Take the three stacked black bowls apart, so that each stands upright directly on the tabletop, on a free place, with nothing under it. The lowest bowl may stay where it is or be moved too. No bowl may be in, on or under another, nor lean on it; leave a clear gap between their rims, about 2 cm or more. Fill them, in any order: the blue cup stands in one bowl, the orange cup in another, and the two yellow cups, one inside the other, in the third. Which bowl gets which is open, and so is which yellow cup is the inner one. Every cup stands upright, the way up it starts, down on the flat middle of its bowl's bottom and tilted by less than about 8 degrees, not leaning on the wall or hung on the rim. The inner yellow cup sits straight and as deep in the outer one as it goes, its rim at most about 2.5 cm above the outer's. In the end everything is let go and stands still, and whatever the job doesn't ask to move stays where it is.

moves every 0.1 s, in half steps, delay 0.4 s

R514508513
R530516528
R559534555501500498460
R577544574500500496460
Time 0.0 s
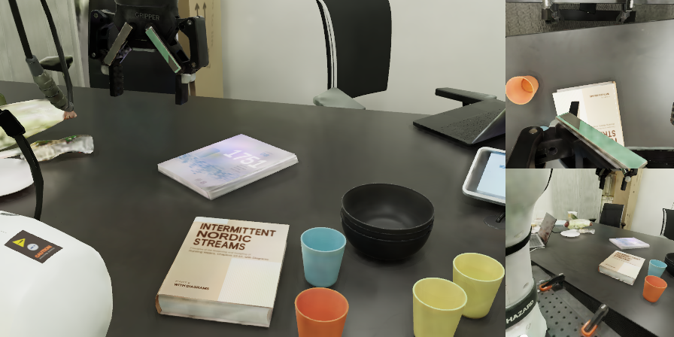C526 R467562421496599488406500533088e443475314

R589552583500498494460
R590550586501498492460
R591550584503500493460
R589552583501500492466
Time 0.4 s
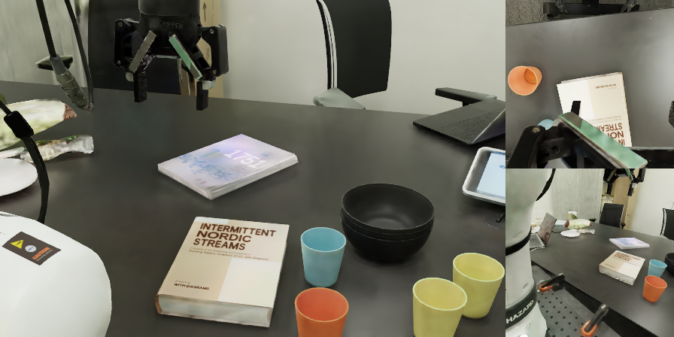C526 R473565427496599488406501533085e445475321

R591556584501498492475
R588556585502498490484
R586558584502500490494
R585562581502500490500
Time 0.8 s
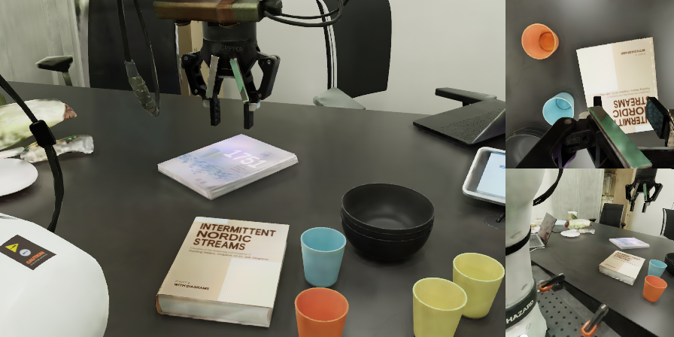C526 R492577444501599489406505533048e454476342

R585568581502500490500
R584570579501500492500
R581574575501500492500
R578578577501498492500
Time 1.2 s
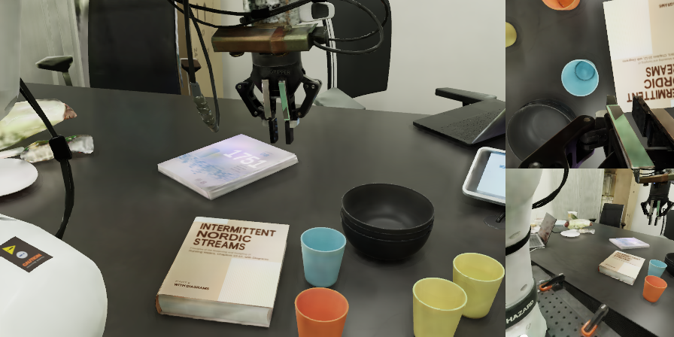C526 R513592463509599491406511532022e465486364

R569584568503498493500
R561586561
R544564540502500496500
R528544527
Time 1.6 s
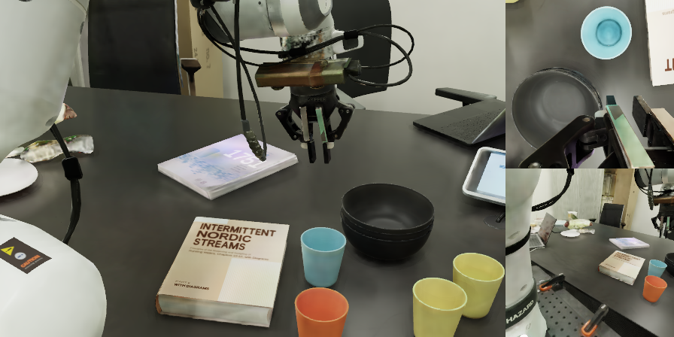C526 R530608479515599492407517532023e474502381

R508512512
R502500505
R500496500
hold
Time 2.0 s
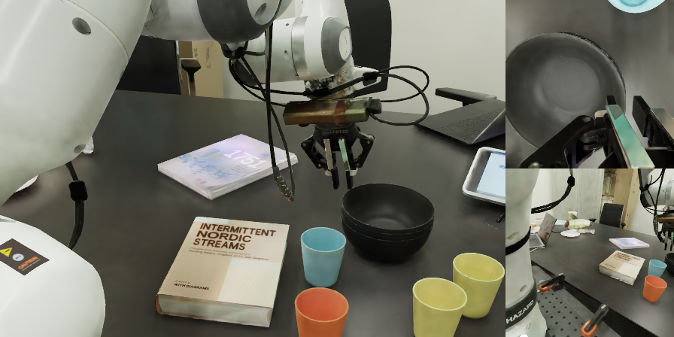C526 R541624489518598493407519532023e481519391

hold
R502516512
R502536520
R503548519
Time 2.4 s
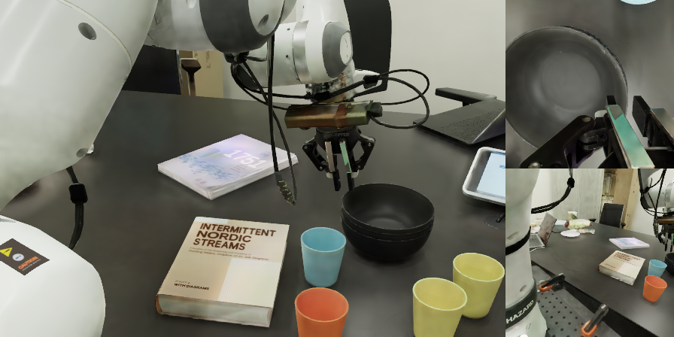C526 R542626490518598494407519532023e481522393

R503542508
R503514503
R501500503
hold
hold
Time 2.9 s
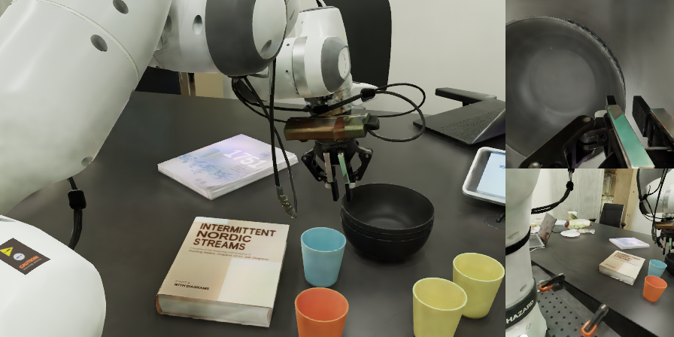C526 R542633493518598493407519532023e482528395

hold
R498500499500500500477
R498500499500500500477
R500500500500500500480
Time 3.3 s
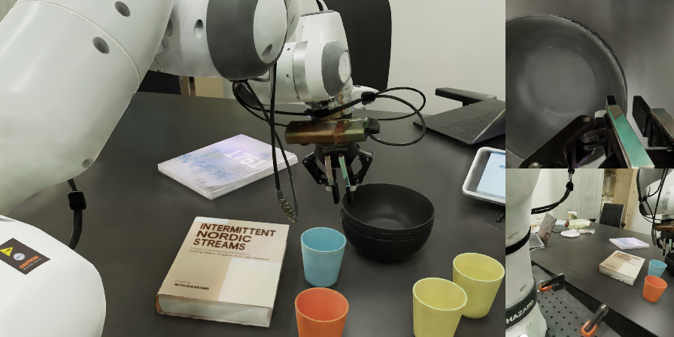C526 R542635493518598493407520532023e482529395

R500498500500500500489
R500476500
R500456500
R484428497
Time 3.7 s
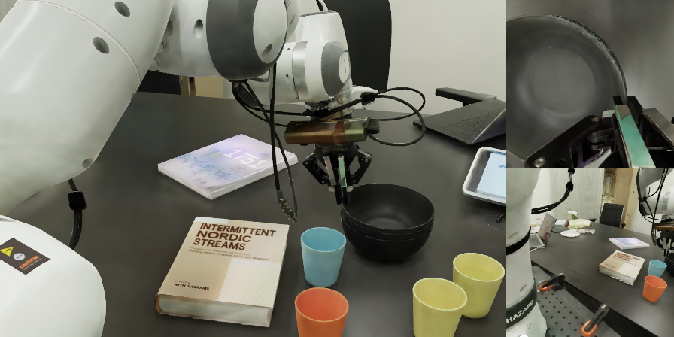C526 R542635493518598493407520532007e482529395

R468422498
R424436496
R389454495
R365478495
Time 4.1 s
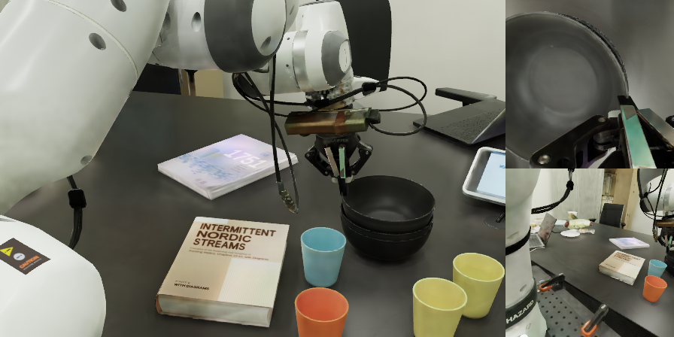C526 R542628493519598494407520532002e481525394

R368488494
R372498494
R372500494
R372498496
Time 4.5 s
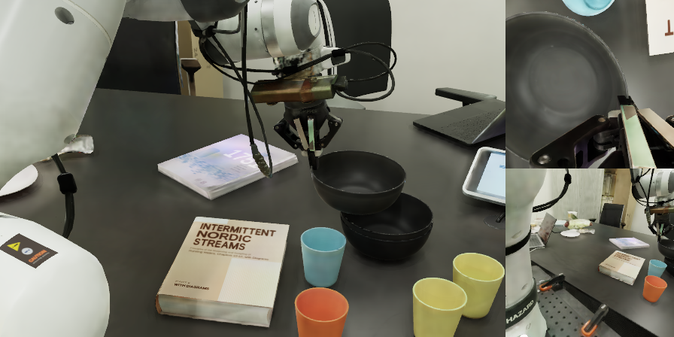C526 R524616493518598493407519532002e473513391

R372500496
R372500496
R372500496
R372498496
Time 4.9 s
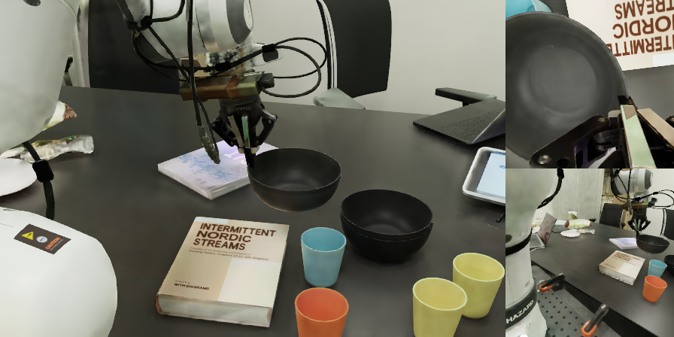C526 R495615492518598493407519532002e463505388

R372498496
R371500498
R371500498
R377522498
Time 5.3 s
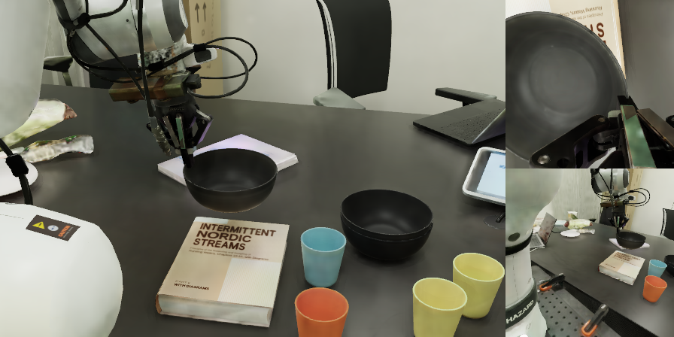C526 R466615492518598493407519532002e453501387

R383544500
R403576503
R419588507
R452572506
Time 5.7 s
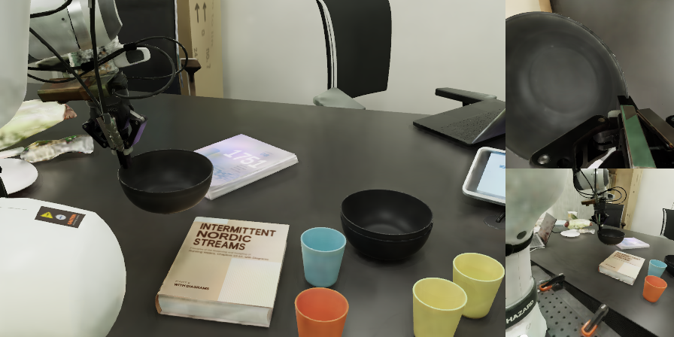C526 R438616491518598494407519532002e444502387

R474550506
R494514504
hold
R501498503
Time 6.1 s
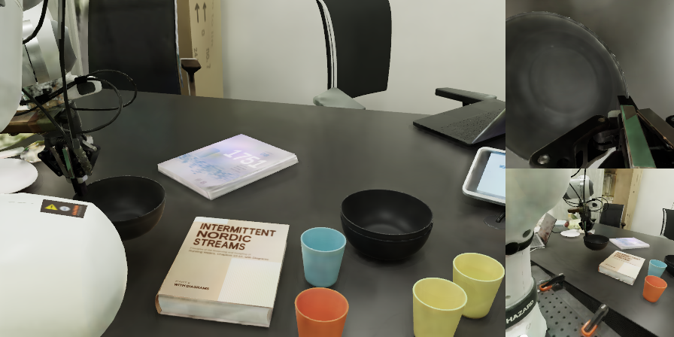C526 R417631490518598493407520532002e437510393

hold
hold
hold
R500514500
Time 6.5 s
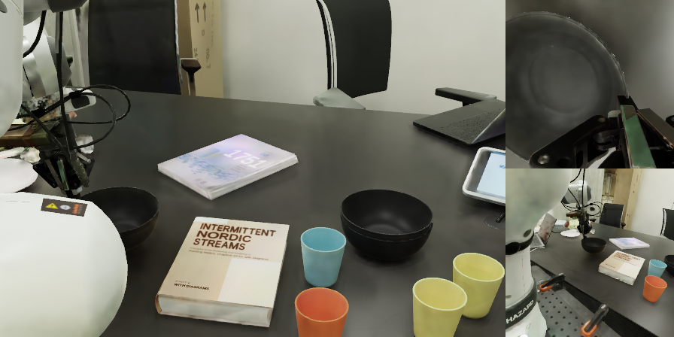C526 R415635490518598493407519532002e435513395

R499528502
R499532502
R500524504
R501508503500500500521
R499506502500500500521
R499504502500500500519
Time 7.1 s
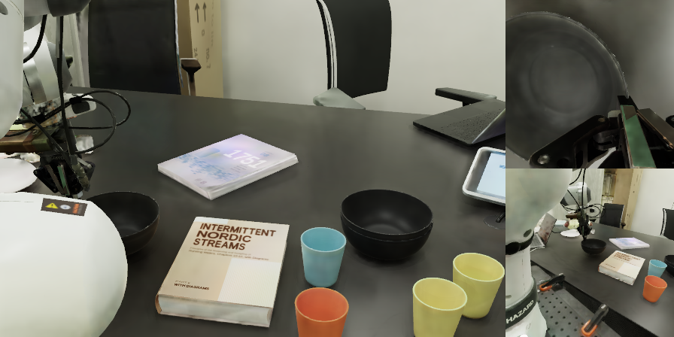C526 R415639490519598493407520532002e435515395

R499500502500500500510
hold
hold
hold
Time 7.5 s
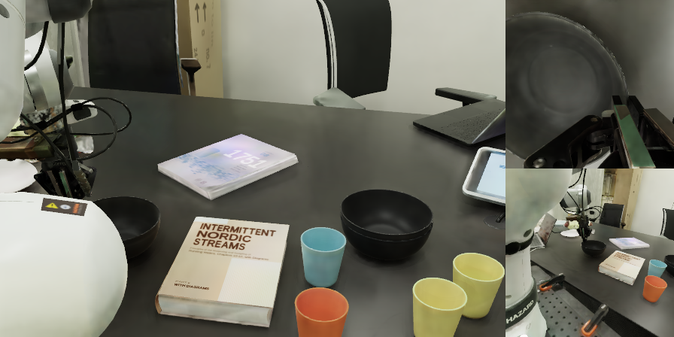C526 R415641490519598493407520532017e435516396

hold
R500480500
R502458501
R534436497
R563432494
R607452498
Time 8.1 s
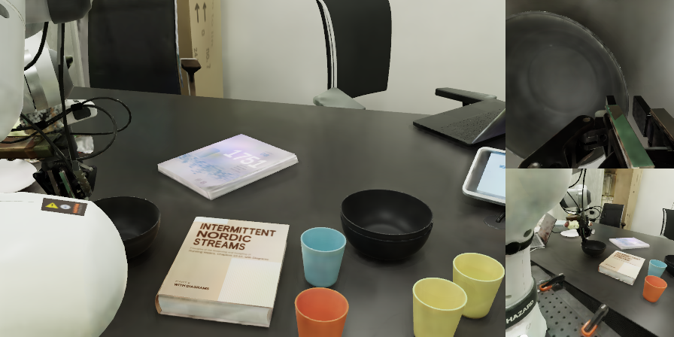C526 R415641491519598493407520532023e435516396

R624472498
R632492497499498502500
R629496498
R629498498502496501500
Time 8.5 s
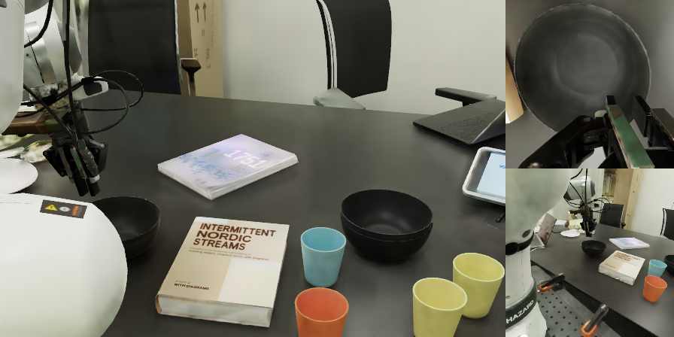C526 R425628491519598493408521532023e439509393

R628498500
R629500498
R630500501
R631500503499498502500
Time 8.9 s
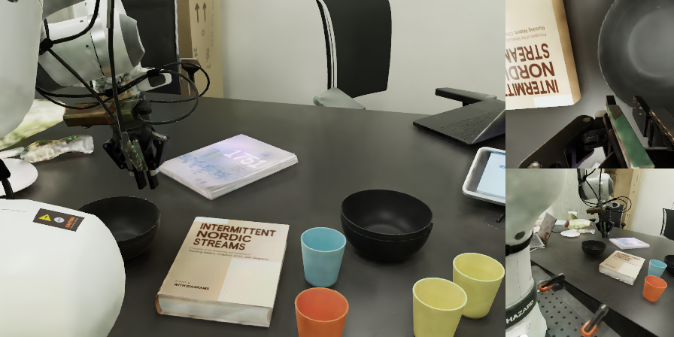C526 R450626491519598493407520532023e448505390

R628502504
R628502504499496502500
R629500502
R629502502
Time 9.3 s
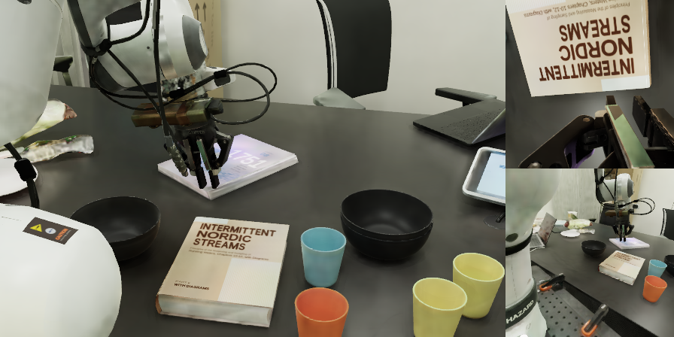C526 R482625491520598494407520530023e459506390

R630502505
R623508506
R620510505499498502500
R587514504
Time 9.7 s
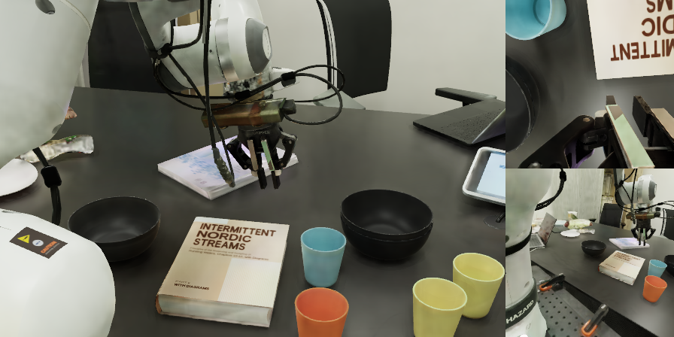C526 R511626491519598494406520529023e469511391

R557512504
R516506504
hold
hold
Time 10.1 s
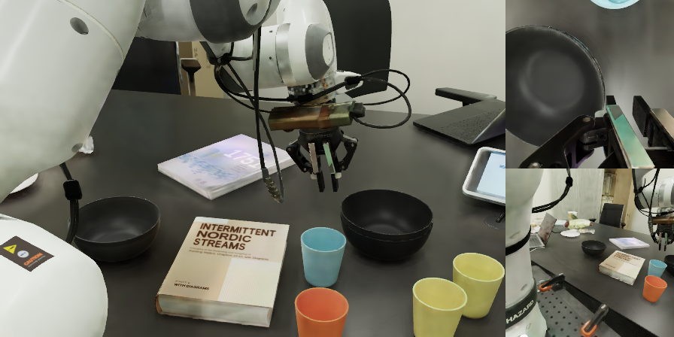C526 R535627491519598494406520528023e478519393

hold
hold
hold
R500520500
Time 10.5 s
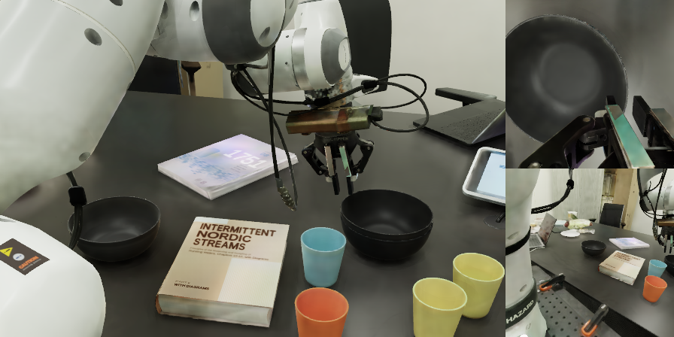C526 R542629492519598494406520528023e481525394

R498540499
R499548502
R501538503
R503514503
R503502503
R503498503
hold
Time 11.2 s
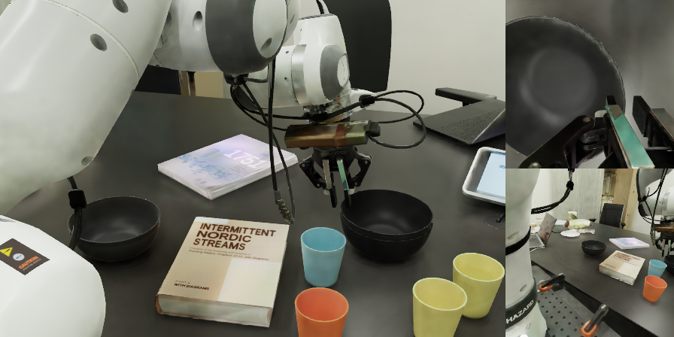C526 R541636492518598494406519527023e482527395

hold
R502502501501500498477
R502502501501500498477
R500502500501500498480
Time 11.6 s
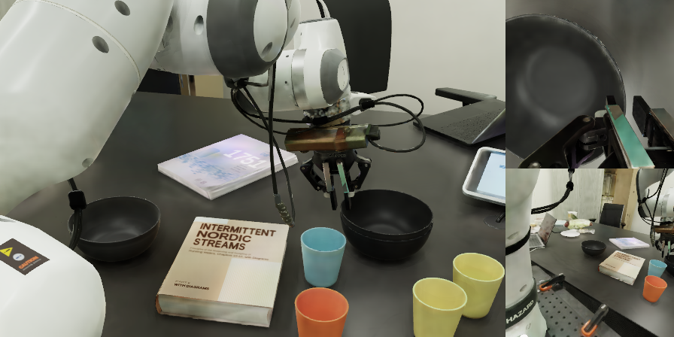C526 R541637492518598494406519528023e482528395

R500500500500500500489
R500478500
R500458500
R488422493
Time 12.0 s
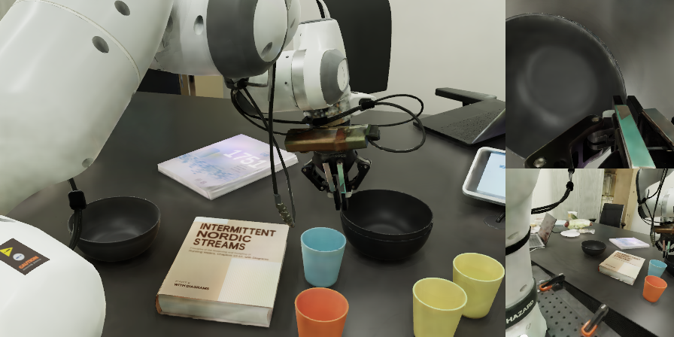C526 R542637492519598494406520528011e482528395

R473408486
R431420469
R399442455
R377472446
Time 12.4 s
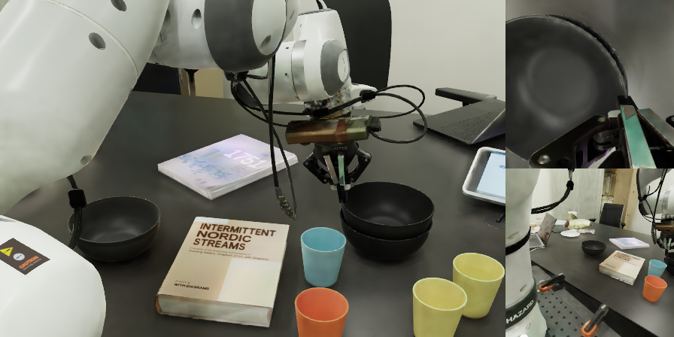C526 R542631492519598494406520528003e481524394

R380482445
R382494441
R379498442
R378500444
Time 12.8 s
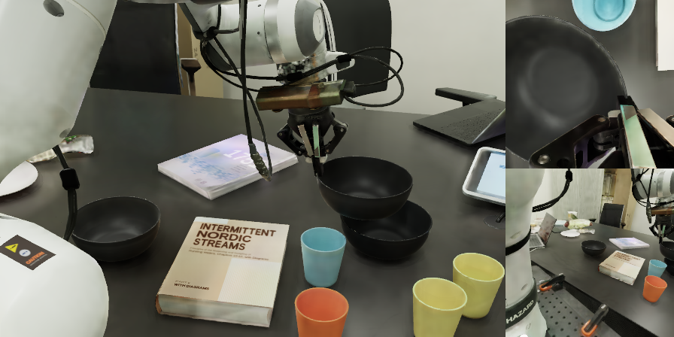C526 R529617487518598494406519527002e475510388

R380500445
R380498445
R381498443
R380498445
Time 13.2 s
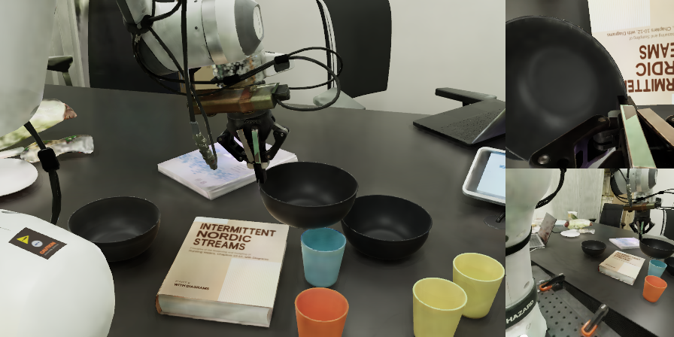C526 R503615476518598494406519527002e464495378

R380500445
R380498445
R380498445
R382498446
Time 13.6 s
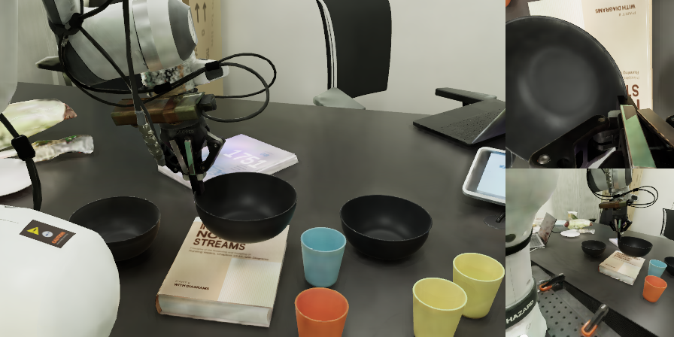C526 R473615463519598494406520527002e455486368

R381502448
R385524449
R389544449
R410576460
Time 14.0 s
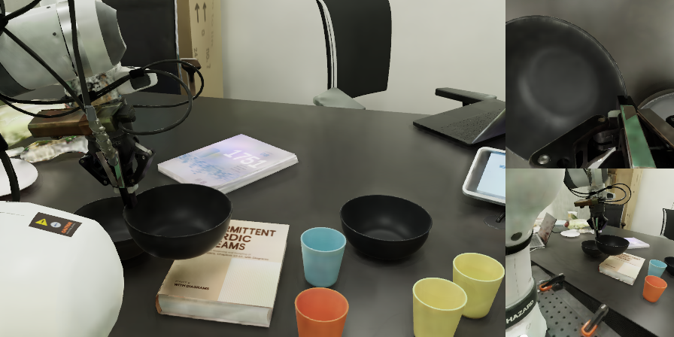C526 R447615452519598494406520527002e448482360

R426590471
R454576485
R473552493
R494514500
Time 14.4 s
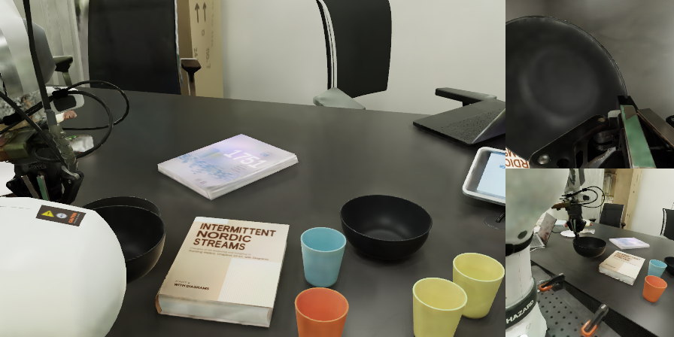C526 R423621441519598494406520527002e443482359

hold
hold
hold
hold
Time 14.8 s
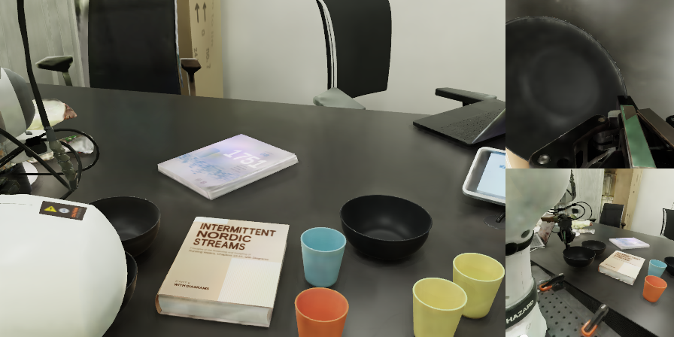C526 R414635437519598494406520528002e440486368

hold
R500514500
R500530500
R499534502
R500526504
R500508504500500500521
R497506501500500500521
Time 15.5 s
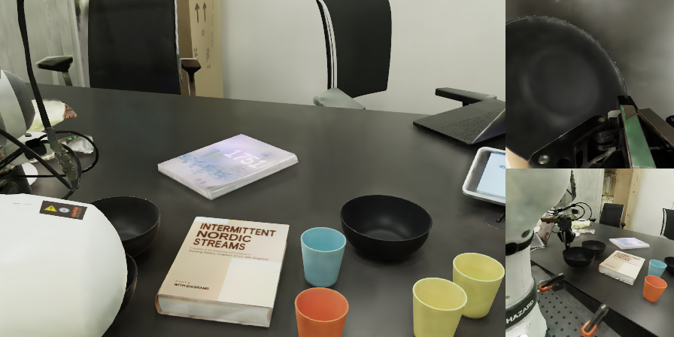C526 R414637437519598494406520528002e440487369

R497506501500500500519
R498504504500500500510
hold
hold
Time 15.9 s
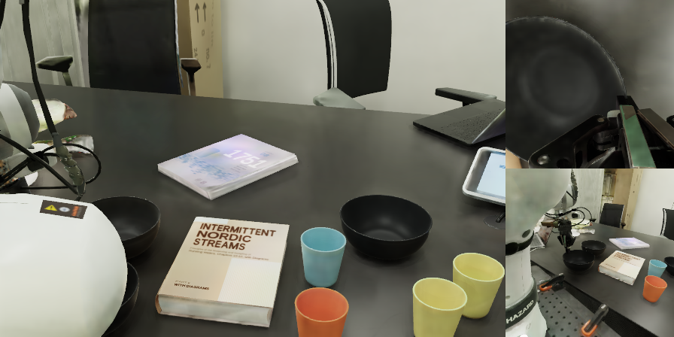C526 R414640437519598494406520528008e439489372

hold
hold
hold
R500478500
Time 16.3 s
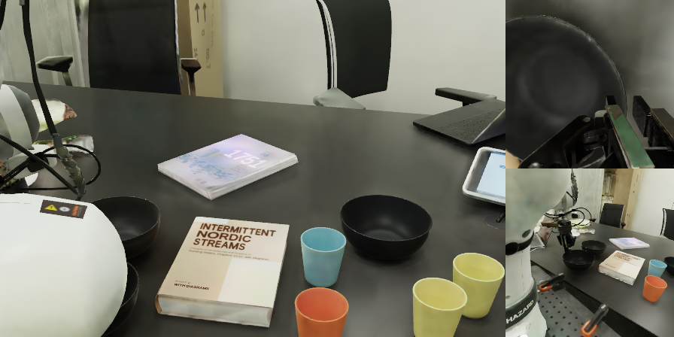C526 R414641437519598494406520528023e439489372

R503458499
R536440491
R569442481501500503500
R609462474501500507540
R625476470501500507540
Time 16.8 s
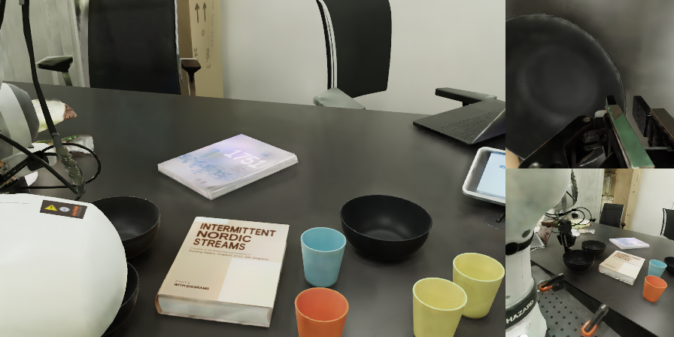C526 R414639438519598494406520528023e440488371

R630492470501500507540
R626496473503500508540
R627500471502500510540
R631500473502498510536
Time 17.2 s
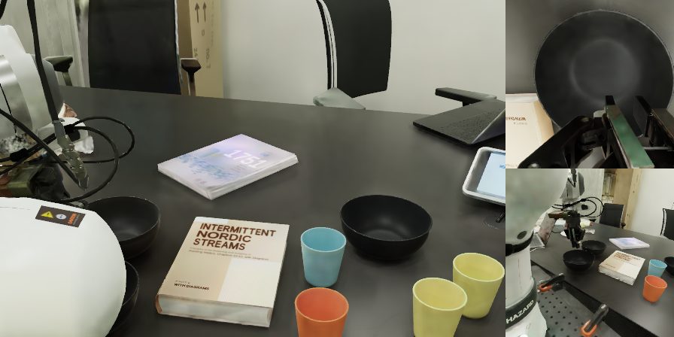C526 R427629436518598495406519528025e444482360

R628498474502498510527
R626498475503500508519
R626498473503500508510
R628500474503500508500
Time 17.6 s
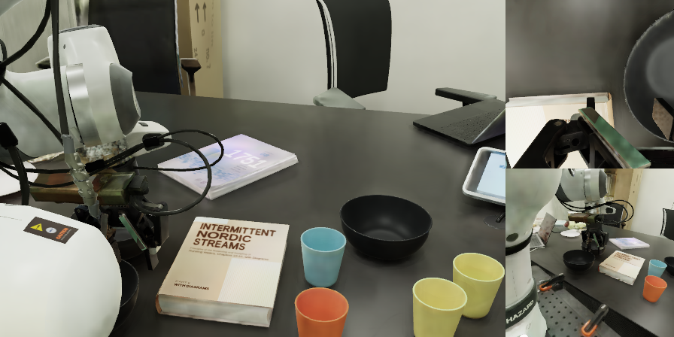C526 R459628429512599496405513528064e452479352

R627502476502500510500
R629504478502500510500
R624508479501500507500
R620510479502500505500
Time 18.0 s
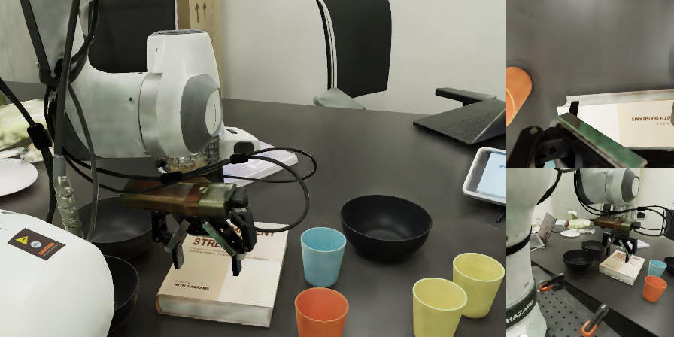C526 R487627423507600498404507528087e458478350

R583514487
R555516493
R518508499
R504502500
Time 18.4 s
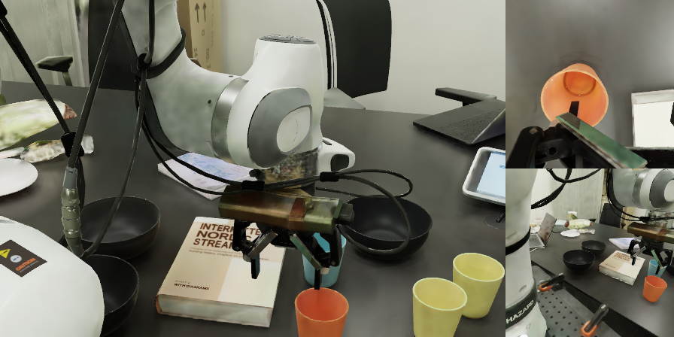C526 R515628418502600499404502528087e466481352

hold
hold
hold
R497516501
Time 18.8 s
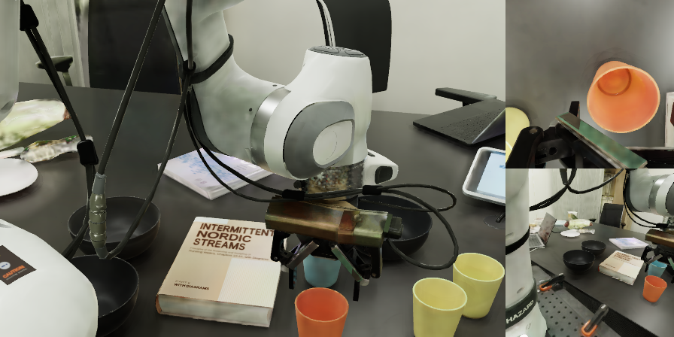C526 R525631416501600499404501528087e471483356

R497536503
R498550504
R503550503
R506524502
R504506502
R499496502
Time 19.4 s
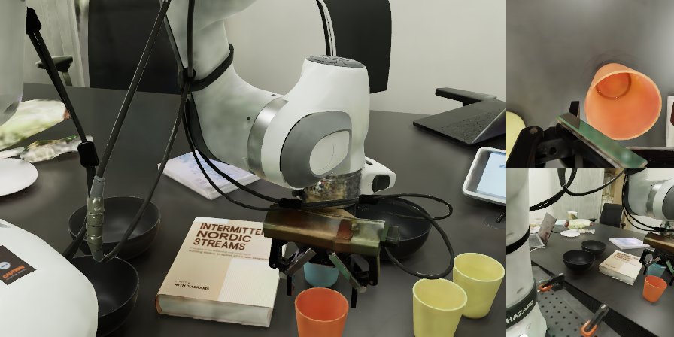C526 R524636416500600499404501528087e472485358

hold
hold
hold
hold
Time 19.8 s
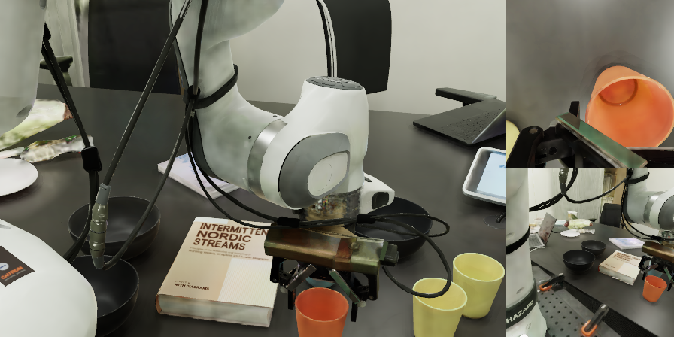C526 R525640416501600500404501528087e474487362

hold
R500500500500500500460
R502500501500500500460
R502500501500500500460
R500500500500500500460
R500480500499500502460
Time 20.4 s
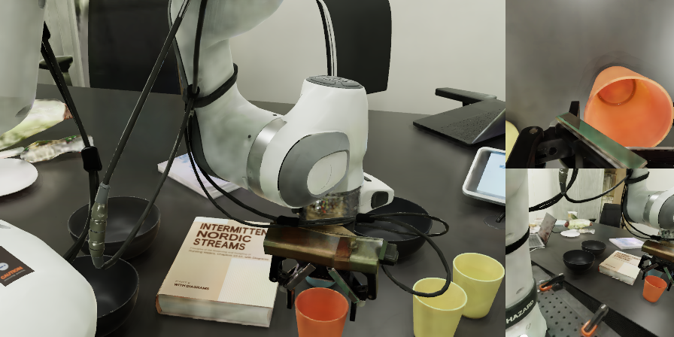C526 R524640416500600500404500528086e474487362

R500458500499500502460
R493412501
R487386499
R461378501
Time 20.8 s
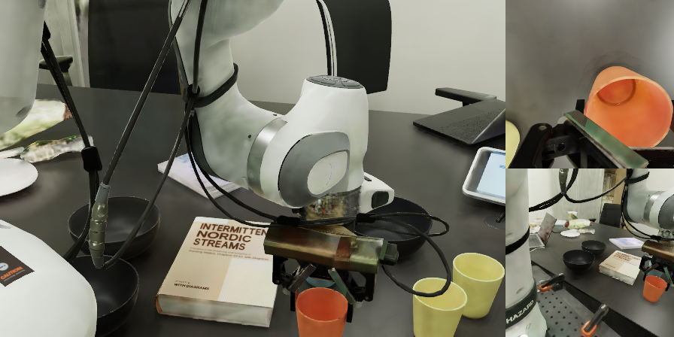C526 R524640416500600500404500528078e474486360

R442388504
R413430511
R394460514
R377492518
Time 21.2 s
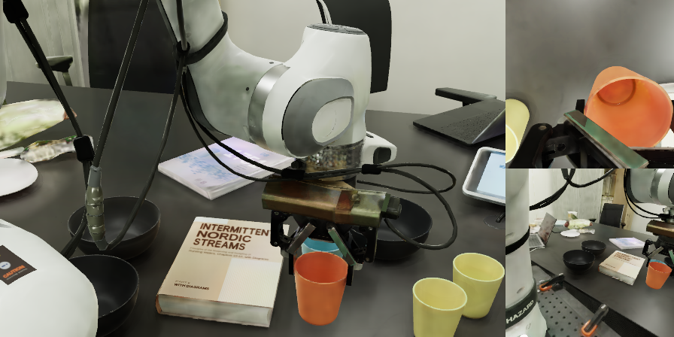C526 R522621417500600500404500528078e466480350

R373498518
R372500520
R372500520
R371504522
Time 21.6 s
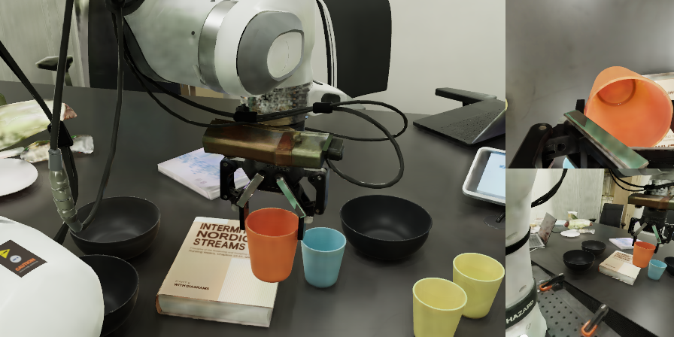C526 R506608420499600500404499528078e457475337

R372508520
R372520520
R374526521
R382538522
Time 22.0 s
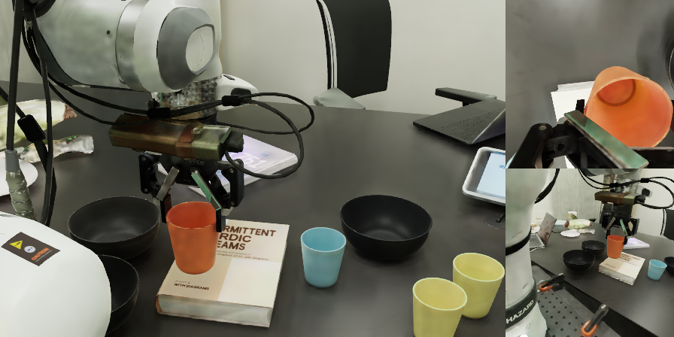C526 R475608425500600499404500528078e450475333

R391544521
R426538516
R451528512
R486510507
